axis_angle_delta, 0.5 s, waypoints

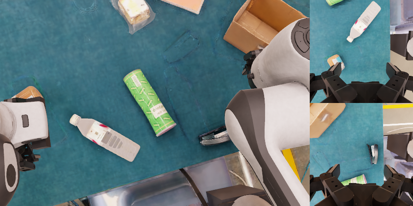R 330 -254 307, -1 0 -100, -100 1 1, 85. L 327 245 320, 0 -2 -100, -100 1 0, 85. Camera 215 -5 1077, 17 -4 -98, -20 -98 0

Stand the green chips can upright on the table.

right position: -1.0 0.9 -3.9; rotation: 0.04 -0.49 0.87 1.1
left position: 1.5 -4.6 -3.4; rotation: 0.02 -0.02 1.00 9.9
